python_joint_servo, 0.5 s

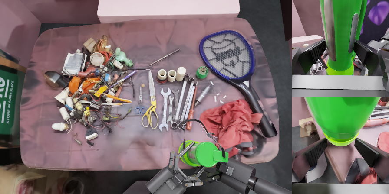R joints -90 71 92 -105 63 81 -61, 464 -168 21, 30 70 -64, 92 -39 0, 68. L joints -74 -111 145 -98 35 19 -9, 483 -141 175, 72 -69 -8, -69 -72 0, 61. Camera 493 -10 806, 25 8 -97, 7 -100 -7
right.servo_j([-1.569, 1.245, 1.606, -1.839, 1.106, 1.413, -1.068])
right.gripper.move(0.068)
left.servo_j([-1.287, -1.931, 2.531, -1.713, 0.607, 0.327, -0.153])
left.gripper.move(0.061)

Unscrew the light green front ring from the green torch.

right.servo_j([-1.458, 1.146, 1.619, -1.778, 1.273, 1.585, -1.159])
right.gripper.move(0.075)
left.servo_j([-1.339, -1.909, 2.562, -1.791, 0.616, 0.459, -0.350])
left.gripper.move(0.021)
